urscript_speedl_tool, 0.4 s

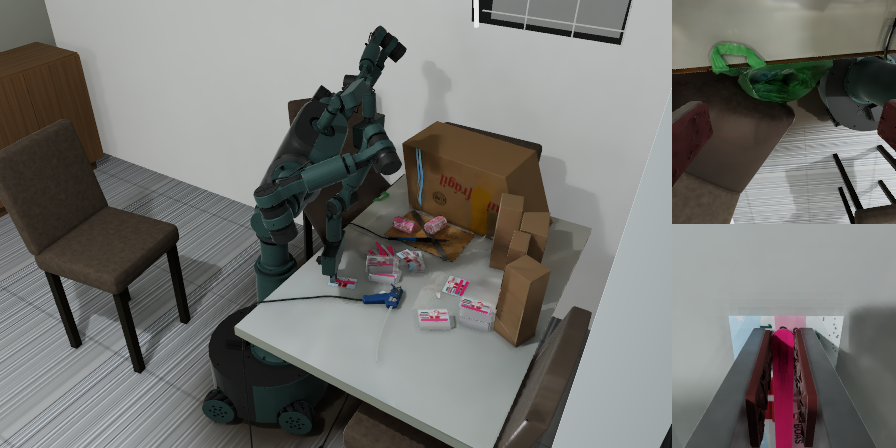R -8 1255 1521, -1 100 1, 23 -1 97, 9. L 122 1052 1991, 2 100 -2, -60 -1 -80, 78. Base. Head -8 63. Camera 1271, 0 56 83, 100 0 0

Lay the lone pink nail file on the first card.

speedl(in_tool([0.000, 0.000, 0.000, 0.00, 0.00, 0.00]), a=5) # right
rq_move(109) # right
speedl(in_tool([0.000, 0.000, 0.000, 0.00, 0.00, 0.00]), a=5) # left
rq_move(24) # left
set_base([0.000, 0.000, 0.000])
set_head([0.00, 0.00])
